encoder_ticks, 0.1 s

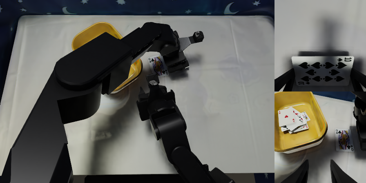R joints -6 3 38 -112 3 -20 61, 401 -9 112, 78 25 -57, 31 -95 0, 33. L joints 68 8 -101 29 70 -33 -39, 547 -124 23, 10 -40 -91, -97 -23 0, 85. Camera 180 24 734, 32 0 -95, -2 -100 0
1977,2081,2477,776,2084,1821,2747,33,2825,2140,898,2375,2846,1667,1610,85

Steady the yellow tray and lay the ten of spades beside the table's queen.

1977,2081,2477,776,2084,1821,2747,35,2825,2138,899,2380,2846,1671,1609,97
